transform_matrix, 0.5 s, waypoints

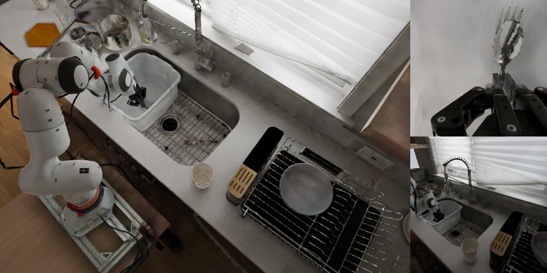R 485 271 -174, 6 -21 -98, 99 13 3, 7. Camera 119 -528 1042, 33 30 -89, 67 -74 0
matrix: -0.122 0.991 0.059 0.485 0.970 0.132 -0.205 0.271 -0.211 0.032 -0.977 -0.174; gripper: 0.007

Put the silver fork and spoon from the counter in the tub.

matrix: -0.106 0.993 0.053 0.488 0.978 0.114 -0.177 0.276 -0.182 0.033 -0.983 -0.188; gripper: 0.026
